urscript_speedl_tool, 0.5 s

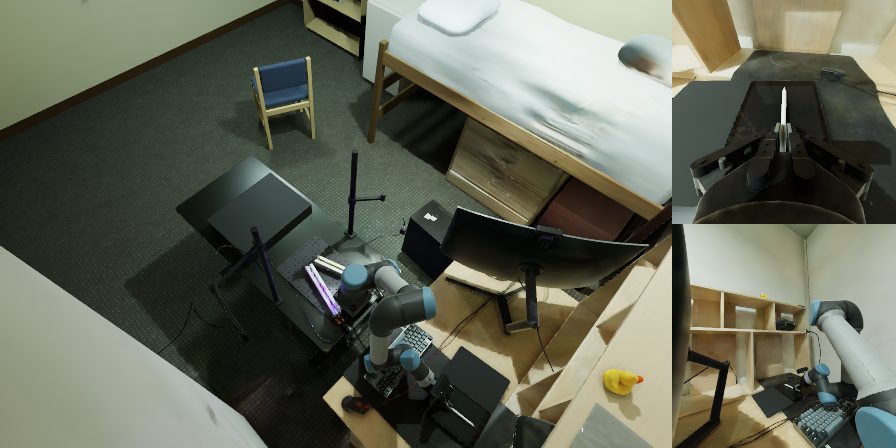R 476 1823 297, 62 60 -51, -63 0 -78, 9. Camera 1871, 0 83 56, 100 0 0

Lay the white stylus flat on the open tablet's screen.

speedl(in_tool([0.000, 0.000, 0.000, 0.00, 0.01, 0.00]), a=5)
rq_move(171)
